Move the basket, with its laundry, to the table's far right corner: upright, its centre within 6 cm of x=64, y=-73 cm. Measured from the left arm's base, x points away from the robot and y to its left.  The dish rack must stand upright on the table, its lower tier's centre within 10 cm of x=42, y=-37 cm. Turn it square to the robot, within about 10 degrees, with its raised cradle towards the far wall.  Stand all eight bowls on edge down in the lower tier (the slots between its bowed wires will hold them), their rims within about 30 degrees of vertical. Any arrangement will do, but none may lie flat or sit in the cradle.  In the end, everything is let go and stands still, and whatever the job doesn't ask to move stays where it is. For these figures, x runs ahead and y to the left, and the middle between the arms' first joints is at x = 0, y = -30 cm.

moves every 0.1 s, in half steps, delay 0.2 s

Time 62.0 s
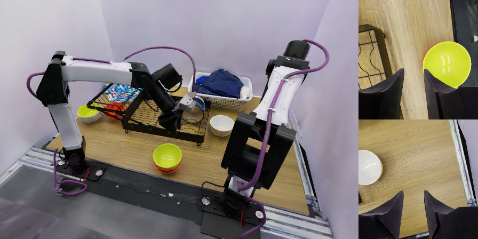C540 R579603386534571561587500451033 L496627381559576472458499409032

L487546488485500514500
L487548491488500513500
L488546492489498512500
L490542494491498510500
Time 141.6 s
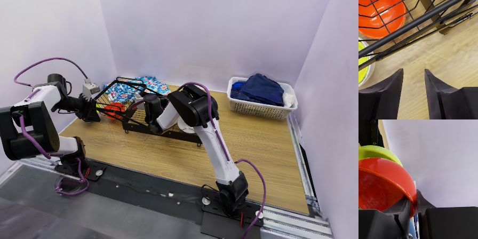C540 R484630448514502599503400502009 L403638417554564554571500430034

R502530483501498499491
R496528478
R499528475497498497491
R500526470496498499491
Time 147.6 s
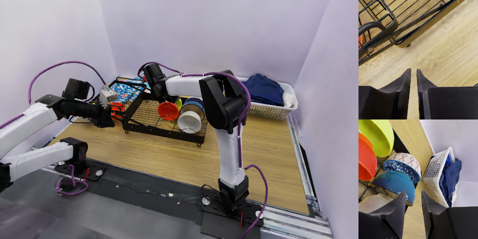C540 R498619436527546584553419527025 L426637404560564549561503421010

R545488492488522538500 L576478517501466493500
R539488489489522536500 L572466527505466488500
R543486490488524540500 L571474531509468484500
R546486490488528543500 L569494534510472482500
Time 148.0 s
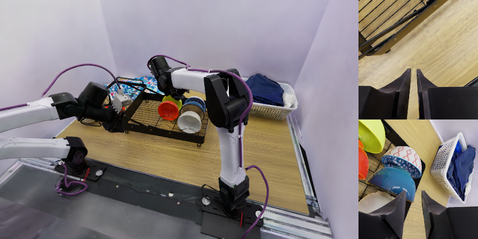C540 R505619436530554579567429523025 L438640399556570545561502421010

R552490490487530547500 L550522534510478482500
R555494490486532549500 L534542533509482484500
R553504488484532550500 L517544526509486487500
R549508487483532552500 L513526525509490487500
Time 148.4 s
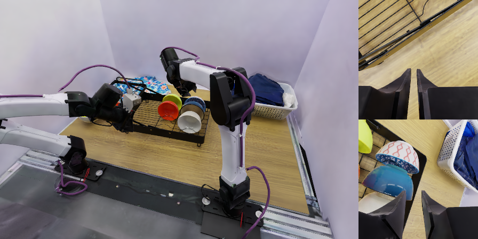C540 R512618437530562573581444514025 L446642401553569549567502426010

R546514487483530552500 L516500525510492485500
R543518488482530551500 L514490523509492487500
R543528488479530551500 L511492518508494491500
R539532489479530551500 L508494512507494493500
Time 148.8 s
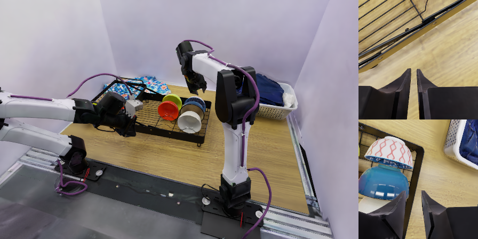C540 R522618438527571565593464500025 L447649402553568551569501428010

R538546494476530551500 L503496511505494494500
R535558494472528550500 L502496510505494494500
R522566496466522544500 L502498510504496496500
R510564498462516536500 L502496507503496497500
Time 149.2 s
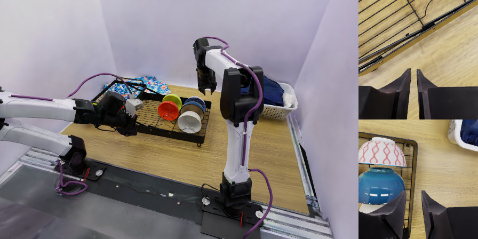C540 R531620438521579557598484485025 L448648403554566552570500428010

R498556496462510530500 L502496504
R491542489469504523500 L500498503
R490536481471502517500
R495530479474500514500
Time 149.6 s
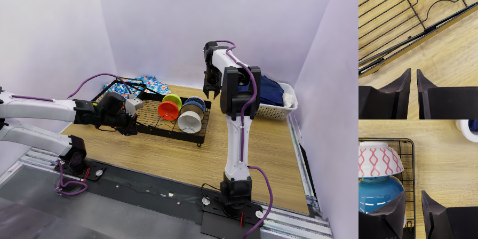C540 R535628441514588545597497477025 L448648404554565554571500429010

R495526485477500511500
R497530489475500510500
R498532485474500509500
R498530485474500509500
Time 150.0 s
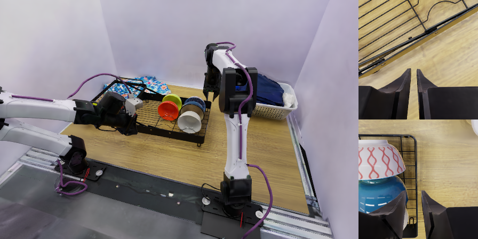C540 R535631442510592538597499477025 L448648404554564555571500430010

R499530480475500510500
R500522479479500508500
R499516477482500508500
R497510479485500505500
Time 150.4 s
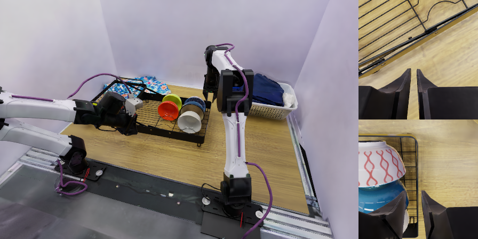C540 R535634443508594532597500477025 L448648404554564555571500430010

R498508482488500505500
R498510482488500505500
R498512482488500505500
R498512485490500505500
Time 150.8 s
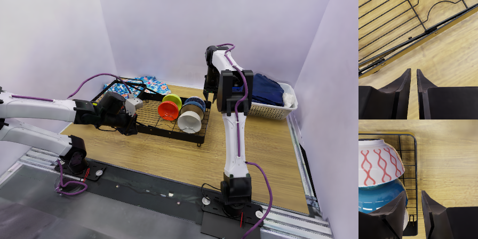C540 R535634442508595530597500477025 L448648404554564555571500430010

R499508489492500503500
R500502494
hold
hold
